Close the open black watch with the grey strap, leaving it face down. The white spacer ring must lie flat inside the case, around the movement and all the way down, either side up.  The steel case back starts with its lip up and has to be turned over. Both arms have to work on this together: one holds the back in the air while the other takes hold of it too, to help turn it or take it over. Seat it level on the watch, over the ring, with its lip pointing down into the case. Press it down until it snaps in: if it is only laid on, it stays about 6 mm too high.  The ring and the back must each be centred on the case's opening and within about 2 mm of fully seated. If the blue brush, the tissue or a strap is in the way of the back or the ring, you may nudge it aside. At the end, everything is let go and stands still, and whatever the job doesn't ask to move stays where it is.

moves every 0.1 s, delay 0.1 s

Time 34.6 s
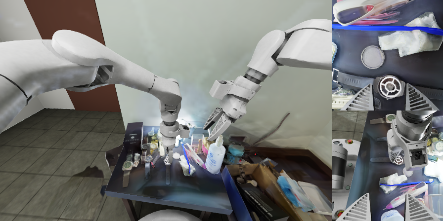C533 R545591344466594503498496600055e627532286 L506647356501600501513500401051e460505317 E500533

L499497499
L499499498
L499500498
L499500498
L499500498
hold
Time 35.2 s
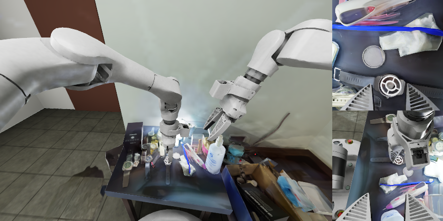C533 R545591344466594503498496600055e627532286 L506646357501600501514500401051e460505317 E500533

hold
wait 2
L499503499500500500489
L499506499500500500489
L499511498500500500471
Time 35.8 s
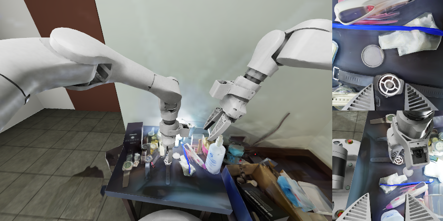C533 R545591344466594503498496600055e627532286 L506646356501600500514500401043e460505317 E500533

L499514498501500500477
L500513498500500500486
L500511498
L501509500
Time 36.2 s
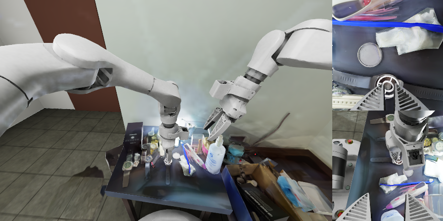C533 R545591344466594503498496600055e627532286 L505650355500600500515500401013e460507318 E500533

L501507502
L501506503
L501506503
L501504503
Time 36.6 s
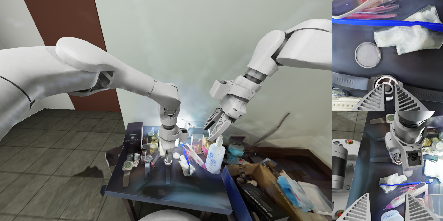C533 R545591344466594503498496600055e627532286 L505652355500600499515499401013e460508318 E500533

L501503503
L500503504
L500503505
L500503506
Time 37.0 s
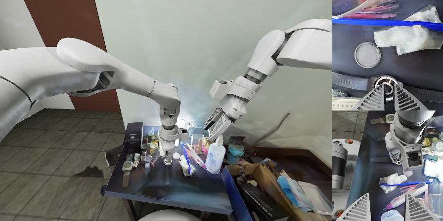C533 R545591344466594503498496600055e627532286 L505652355500600499515499401013e460509318 E500533

L499503506
L499502506
L499502507
L499498507
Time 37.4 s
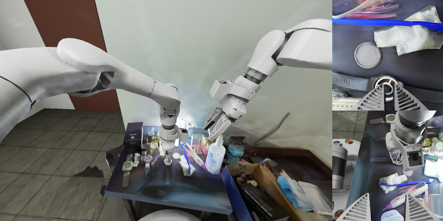C533 R545591344466594503498496600055e627532286 L505652355501600498515498401013e460509318 E500533

L499495506
L500489504502501500528
L500486502501501500528
L500487502501500500528
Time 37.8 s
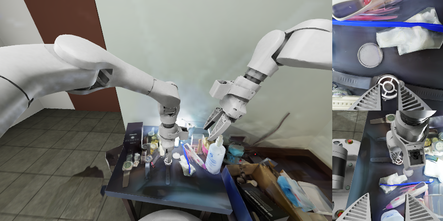C533 R545591344466594503498496600055e627532286 L505649356501600500514500401031e460507318 E500533

L500490501501500500515
L500495500501500500507
L499498502
hold
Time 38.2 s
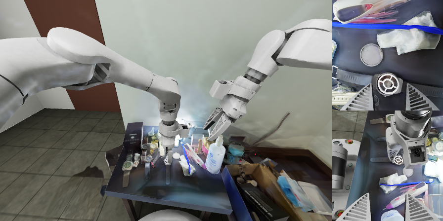C533 R545591344466594503498496600055e627532286 L505646355501600500514500401051e459504317 E500533

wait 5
L500504501500499500495
L500506501500498500495
L500510500499495500500
L500513499499494500500
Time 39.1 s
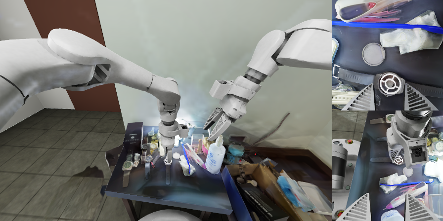C533 R545591344466594503498496600055e627532286 L505647356501600501517501401046e459505318 E500533

L501513499500495500500
L501512498500497500500
L501508498
L501505498
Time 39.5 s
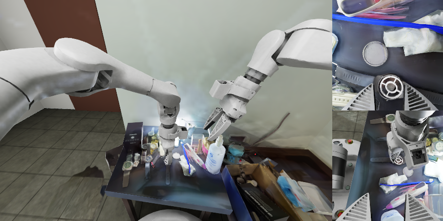C533 R545591344466594503498496600055e627532286 L505651357501600501522501402046e459509318 E500533

L501503499
L501502499
L501502499
L501502499
Le505499499
Le505498499
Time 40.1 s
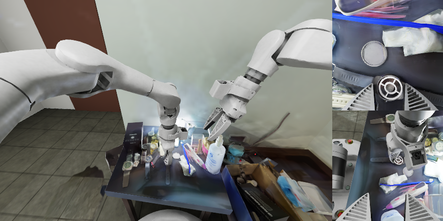C533 R545591344466594503498496600055e627532286 L505652356501600501522501403046e459509319 E500533

L502499502
L502500502
L501500501500500500492
L500500500500500500492
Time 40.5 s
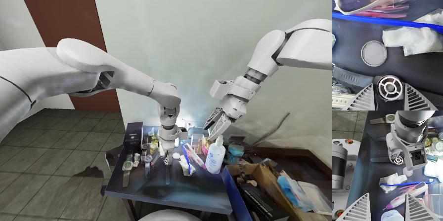C533 R545591344466594503498496600055e627532286 L505652356500600501523501403044e460509318 E500533

hold
hold
hold
hold
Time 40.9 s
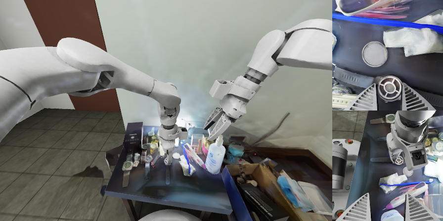C533 R545591344466594503498496600055e627532286 L505652356501600501523501403038e460509318 E500533

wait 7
L500501500499500500505
L500501500499500500505
L500500502
hold
hold
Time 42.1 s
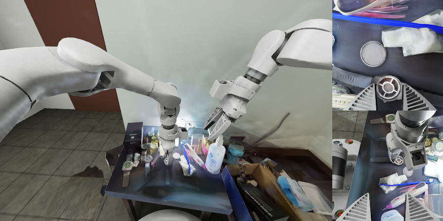C533 R545591344466594503498496600055e627532286 L505652356501600500523500403042e461509318 E500533

hold
L500500500500500500506
L500500500500500500506
hold
hold
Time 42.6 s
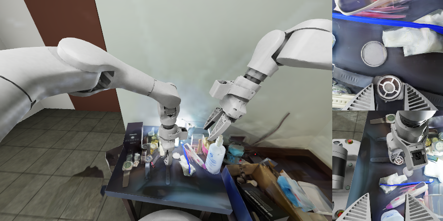C533 R545591344466594503498496600055e627532286 L505652356501600500523500403046e461508318 E500533

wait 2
L500498500
L500495500
L500489500500500500505
L500485499500500500505
L499487498
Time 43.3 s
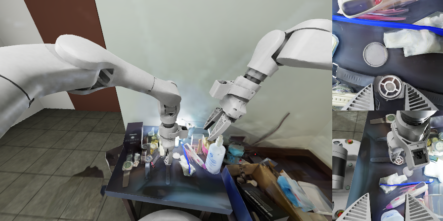C533 R545591344466594503498496600055e627532286 L505649357501600501522501402049e460507318 E500533

L499490498
L499495499
L499498498
L499500498
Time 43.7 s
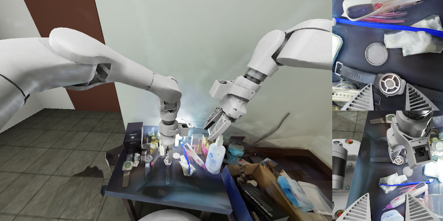C533 R545591344466594503498496600055e627531286 L505646357501600501522501402050e459504317 E500533

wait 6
R499502501 L499498500500502499500
R497504502500501499500 L497495499500505498500
R495509504499502498500 L494490501502512496500
R493513505499502497500e493492511 L492485501503517494500
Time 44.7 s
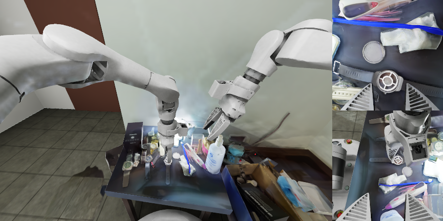C533 R544592345467594503498496600055e627531287 L504644355502600501517500401050e456502317 E500533

R490518509499502496500e490490515 L490479500504521492500
R486514514501503495500 L488476500504524490500
R483521514500504494500 L488475498504525490500
R481529513499504493500 L489474498504525490500
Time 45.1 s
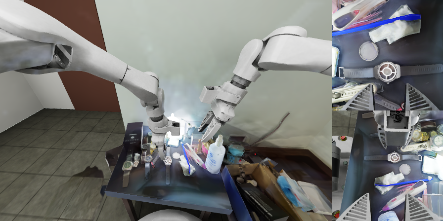C533 R540599349473596504502496600055e622529294 L499637355513599503486505401050e441494313 E500533

R478537514498505492500e466499535 L490472498504525490500e452491482
R475540515497505491500e459501537 L489471498504524489500e452496480
R473538521499505489500 L487469496503520487500
R470543519498506489500 L487465495503518485500
